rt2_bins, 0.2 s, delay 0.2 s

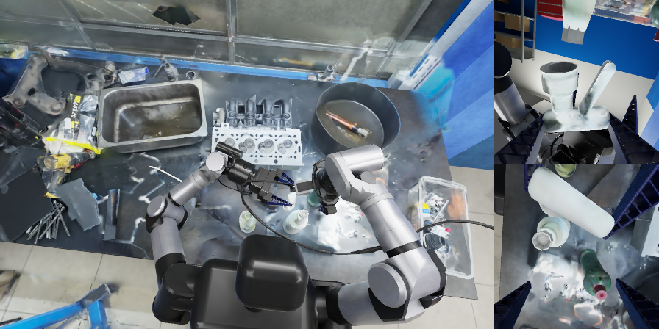R 334 -187 329, -1 10 -99, 97 22 1, 103. L 320 -105 339, -34 -94 -3, 92 -33 -20, 71. Camera 62 36 1165, 39 3 -92, 10 -99 1

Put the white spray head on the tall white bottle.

0 128 128 128 128 128 128 0 123 117 128 123 119 128 180
